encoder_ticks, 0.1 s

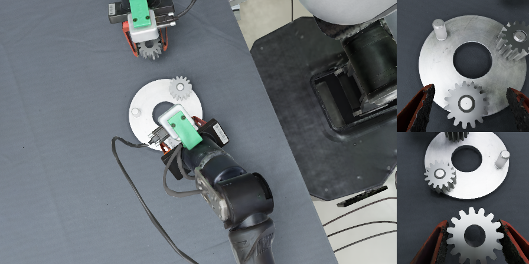R joints 4 119 -39 -41 -44 5, 265 -146 69, 12 62 -77, 98 -19 0, 42. L joints 0 142 -46 60 56 -26, 274 19 46, 18 -64 -75, -96 -27 0, 62. Camera 294 153 823, -6 -16 -99, -93 38 0
2097,3400,1599,1578,1543,2100,42,2050,3663,1525,2726,2684,1756,62

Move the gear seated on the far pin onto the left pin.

2097,3400,1599,1578,1543,2100,25,2033,3635,1555,2707,2697,1750,63
